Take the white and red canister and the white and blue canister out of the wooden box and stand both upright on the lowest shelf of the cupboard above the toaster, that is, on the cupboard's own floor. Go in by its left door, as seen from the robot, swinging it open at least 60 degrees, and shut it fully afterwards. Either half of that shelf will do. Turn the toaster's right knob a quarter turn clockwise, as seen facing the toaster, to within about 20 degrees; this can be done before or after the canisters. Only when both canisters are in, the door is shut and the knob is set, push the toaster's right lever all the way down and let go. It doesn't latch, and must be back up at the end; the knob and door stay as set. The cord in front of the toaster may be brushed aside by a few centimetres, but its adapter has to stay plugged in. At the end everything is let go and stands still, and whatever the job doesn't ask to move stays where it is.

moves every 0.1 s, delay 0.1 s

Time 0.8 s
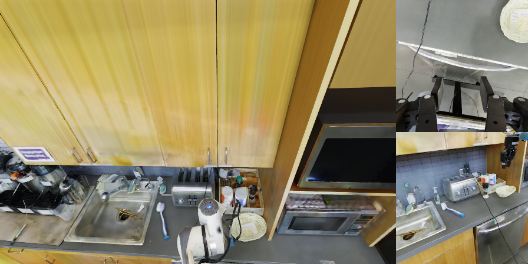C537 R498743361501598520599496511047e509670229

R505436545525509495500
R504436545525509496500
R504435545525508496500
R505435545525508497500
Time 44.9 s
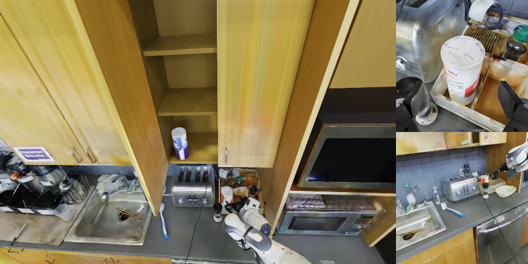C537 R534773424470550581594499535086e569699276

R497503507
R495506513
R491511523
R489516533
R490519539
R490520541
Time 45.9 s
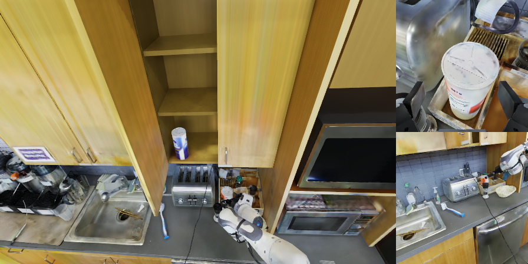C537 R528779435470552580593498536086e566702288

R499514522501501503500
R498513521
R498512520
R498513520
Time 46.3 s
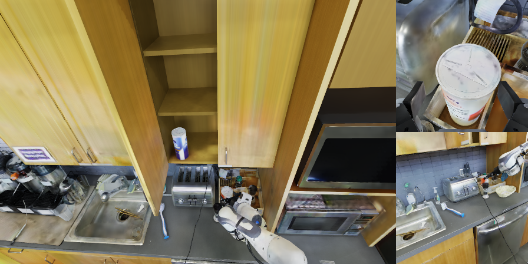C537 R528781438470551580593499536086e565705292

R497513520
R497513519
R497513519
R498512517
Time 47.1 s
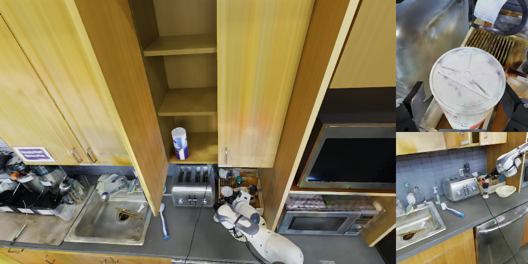C537 R527783442469551580593500535086e565707295

R500508510
R499508509
R500505507
R500502505
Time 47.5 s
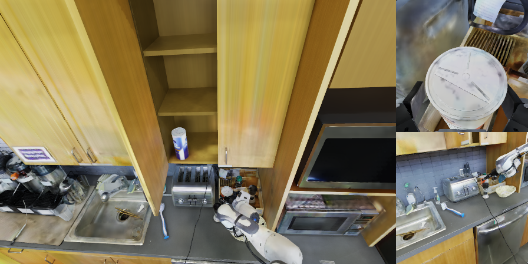C537 R526785443469551580593501536086e565709297

R501500502
R501498500
R501498499
R500498498
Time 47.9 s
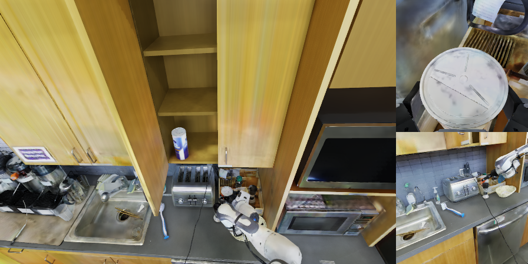C537 R526786445469550581594501535086e565711298

R500498498
R499498498
R499498498
R499498498
R499498498
R499498498
R499499498
R500499498
R500499497
R500500497
R500500497
R500501497
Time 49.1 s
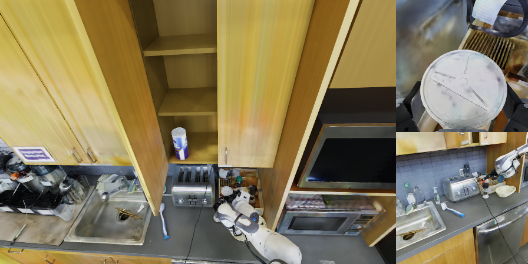C537 R526785445469550581594500535086e565711298

R501501498
R501501498
R501501499
R501501499500501500460
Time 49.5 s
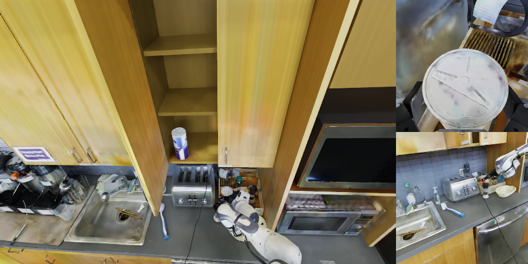C537 R526785444469550581593500536086e565710298

R500500500500501500460
R500500500500501500460
R499500500500500500460
R499500500500500500460
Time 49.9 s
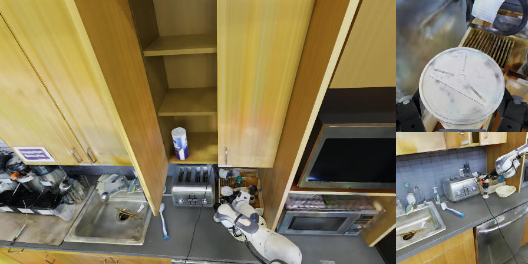C537 R527785444470550581594500535075e565710298

R499500500500500500460
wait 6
R499489500
R499478500
R499457501
R501436502
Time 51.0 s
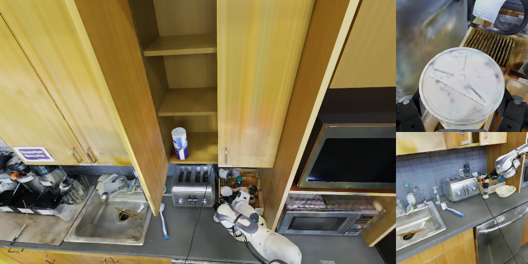C537 R526784444470550581594500535075e564708297

R502419502
R503411500
R504411494
R504413488
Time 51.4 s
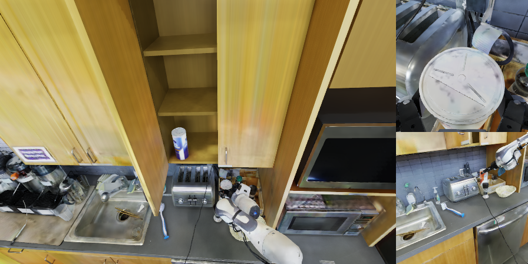C537 R525765444469549581594501535075e559698291

R503422473499501499490
R502430459
R501439446499502499490
R501445440499503498490
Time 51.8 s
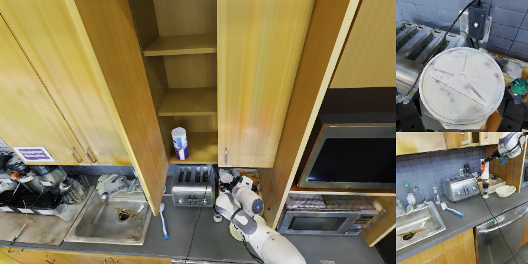C537 R525742437469549582594501535075e552685279

R501447440499503498490
R500445442499503498490
R497438448500504499490
R494429454502505500490
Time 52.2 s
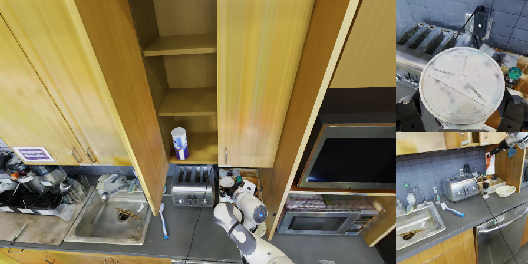C537 R523730419472552581595501532075e545675259

R490419463503505500490
R493432477504503499490
R492426480505503499490
R489419486505505499490
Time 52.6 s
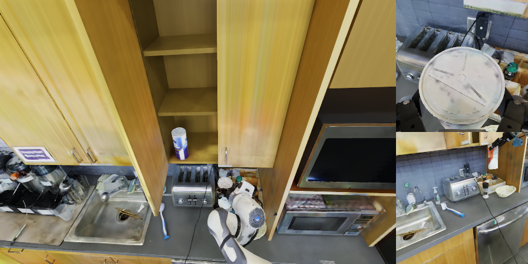C537 R519717409477553581596502527075e534671245

R493428489505504499490
R489417492505504499490
R486410497505505498490
R492420498505505498490
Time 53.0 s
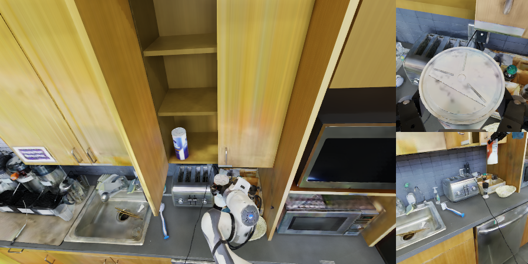C537 R513705407480554582597503522075e527669241

R488413502506506498490
R486409504505507498490
R492421504505506497490
R488413505505506497490
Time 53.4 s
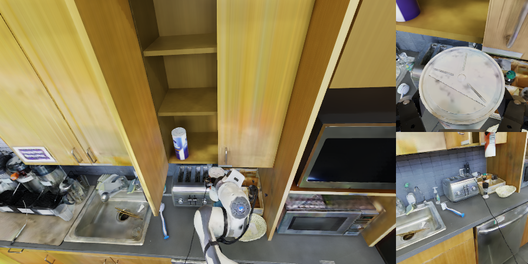C537 R507691407484554583598503517075e521668239

R495429503505505497490
R491421505505506497490
R487412506506507497490
R491421504506506497490
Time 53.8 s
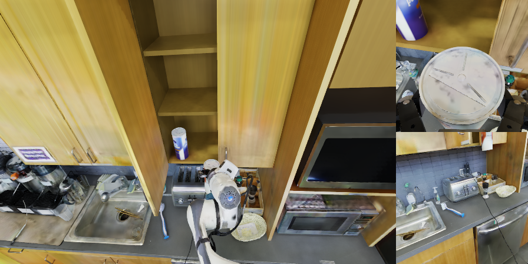C537 R502680410488554583599503512075e517667242

R487415508506506497490
R485413512506507497490
R491423509506506496490
R487420514506506497490
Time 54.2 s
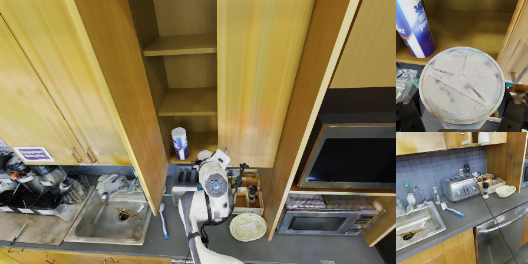C537 R496667413492554584600503508075e513666247

R485418518506506497490
R491427513506505497490
R488423517506505497490
R486421521506506497490
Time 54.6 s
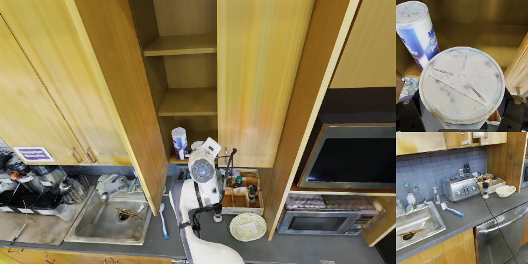C537 R489657419495555584600503504075e509666256

R491429515506505497490
R497437508507504497490
R504448500507503497490
R509453494507503497490
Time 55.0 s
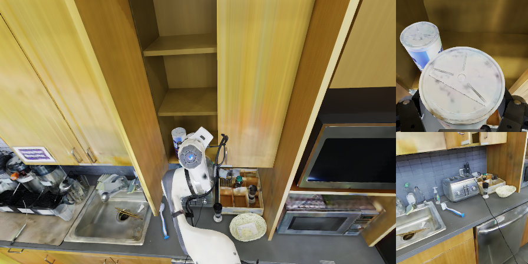C537 R484650425498555583600502501075e507667266

R510454489507502497490
R509455486507502497490
R507459486506501498490
R504471488504501499490
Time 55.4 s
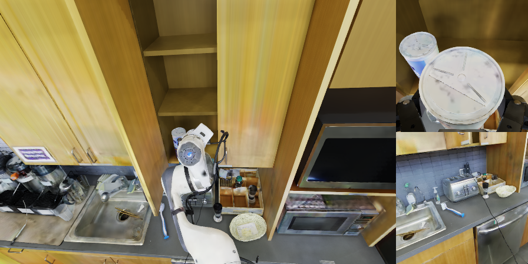C537 R486644426500552585600501499075e506668267

R502485491
R500497496
R499504500
R499506502
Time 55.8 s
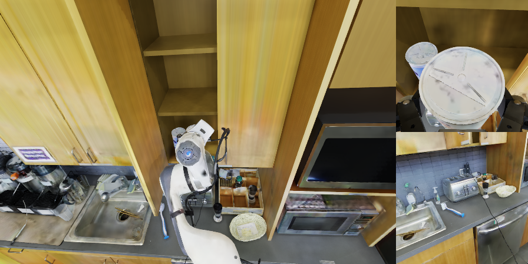C537 R486637423501550587600500499075e506667266

R500506502
R500505502
R500503501
R501504509
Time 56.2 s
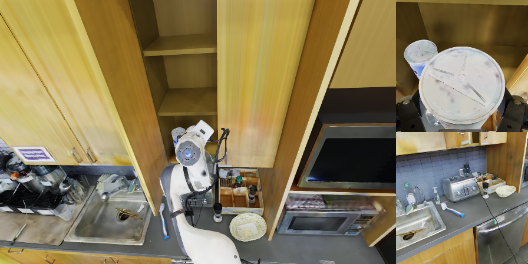C537 R486639423501551586600500498075e506667266

R502506518501502500490
R504510531501503500490
R505513543501505500490
R503508539502504500490
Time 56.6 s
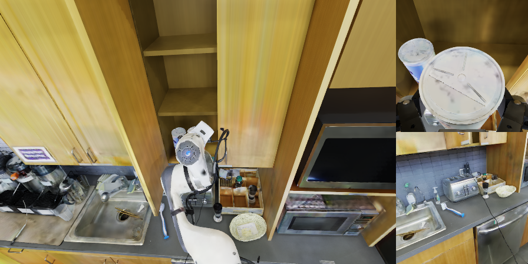C537 R487642426503552586600500496075e506668269

R503507544502504500490
R504505546503504500490
R503501537503503500490
R504503541503504500490
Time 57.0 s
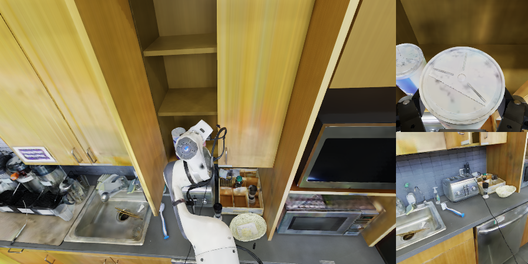C537 R489648436507552585600500492075e505670278

R504506544502504500490
R503502536502503500490
R503510534502502500490
R503515531
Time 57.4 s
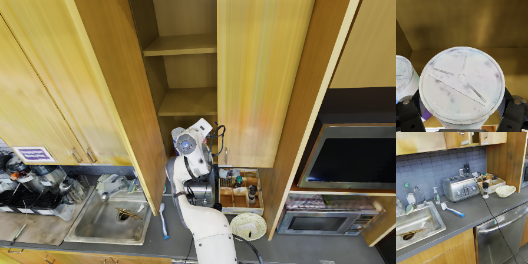C537 R490652446510552585599500488075e504674287

R502511523
R501512519
R500512515
R500512512
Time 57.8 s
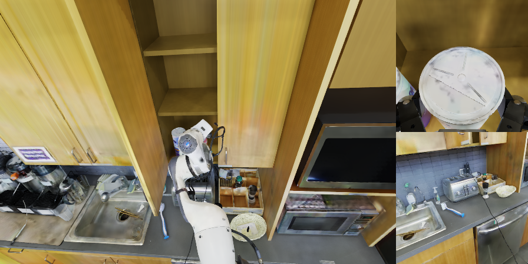C537 R491658452511552585599500487075e503676291

R500510509
R500510505
R500509502
R500509501
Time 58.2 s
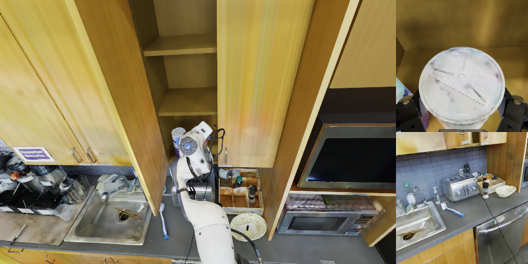C537 R491662455511551585599500487075e503677293

R500508499
R500508498
R500507496
R501506495
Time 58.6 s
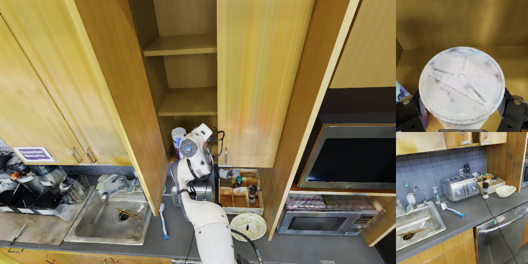C537 R491665456511551586599500488075e503677293

R501506494
R501506494
R501506494
R501506495
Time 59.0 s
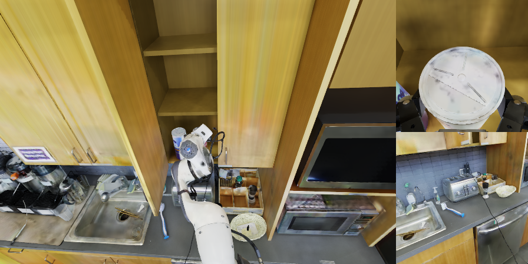C537 R491665456510550586599501488075e503676292

R501506495
R501506496
R500506496
R500506498
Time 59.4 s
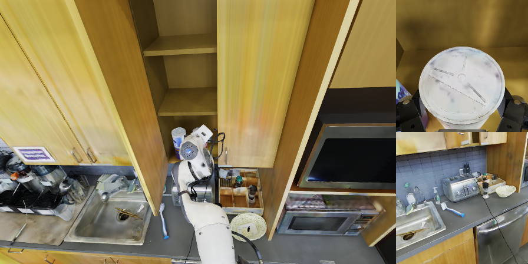C537 R491665455510549587599501488075e504676291

R500506499
R499506500
R499506500
R499506500
R500506500498501500514
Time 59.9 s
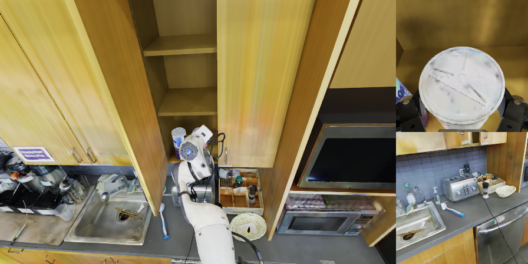C537 R491665455511549587599500488075e503675290

R500506500498501500511
R500506500498501500511
R499502501499501500505
R498496501
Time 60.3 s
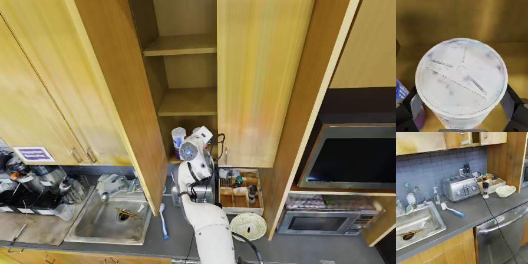C537 R491668455511551585599499487086e503675290

R498493501
R499493502
R500494502
R500496502
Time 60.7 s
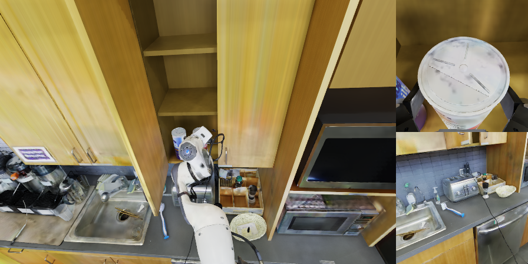C537 R491667454512551585599500487086e503675290

R500498503
R500499503
R498498491
R496497478
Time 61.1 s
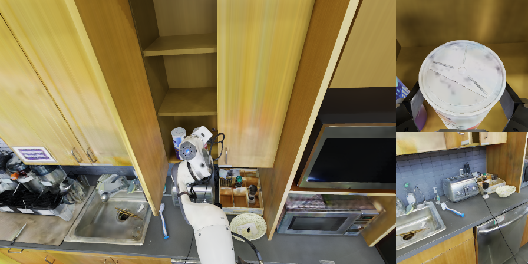C537 R491666454512551585599500486086e503675289

R494496464
R493496451
R493497445
R493499440
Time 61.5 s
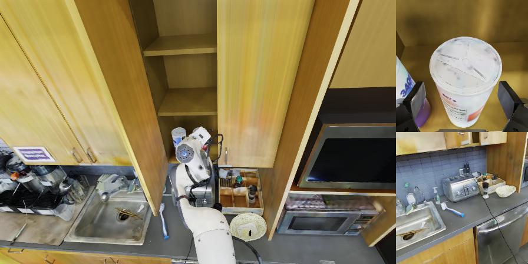C537 R489663448513550586599500486086e504673284

R493501438
R493503440498498499500
R491503440498498498500
R490502440497498497500
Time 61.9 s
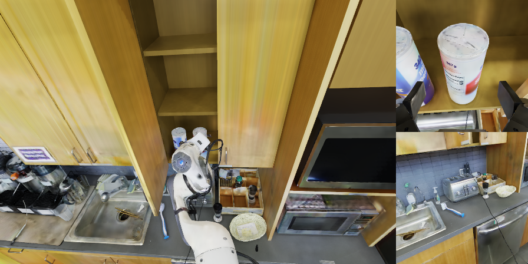C537 R488660434513549586599499486086e506668270

R489502442497498497500
R487500443497497496500
R486498443497497495500
R486497446497497494500
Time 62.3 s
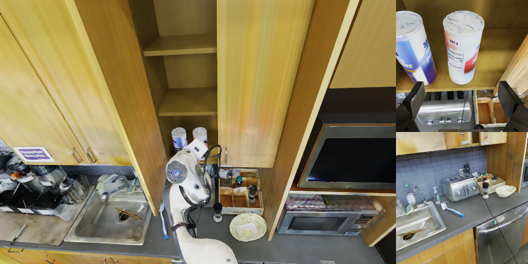C537 R485657420513551585599496487086e508666258

R485496447496496492500
R485495448495496491500
R486495452495495490500
R489497464496496492500
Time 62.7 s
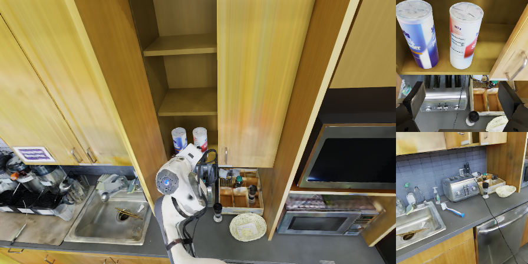C537 R482653406515553583599491488086e509666248

R490499470497496493500
R491500475497496493500
R491501477497495493500
R490501479498495493500
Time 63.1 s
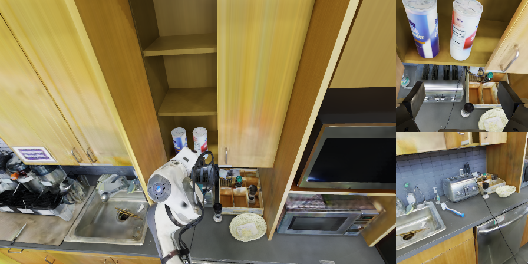C537 R480651397516555582599486490086e510667243

R491501481498496494500
R492502484498496495500
R492502486498496495500
R492502487498496495500
